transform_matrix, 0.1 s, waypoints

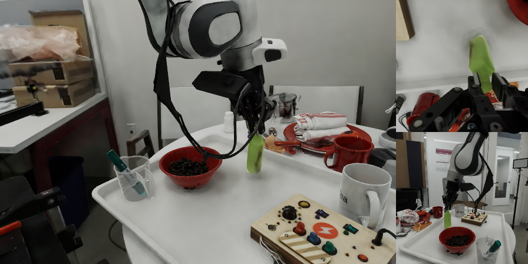R 649 16 143, 25 -1 -97, 8 100 1, 18. Camera 156 -364 403, 58 71 -39, 76 -65 -6
matrix: -0.965 0.080 0.248 0.649 0.079 0.997 -0.013 0.016 -0.249 0.007 -0.969 0.143; gripper: 0.018

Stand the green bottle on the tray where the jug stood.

matrix: -0.962 0.084 0.261 0.610 0.081 0.996 -0.023 0.021 -0.262 -0.001 -0.965 0.155; gripper: 0.000
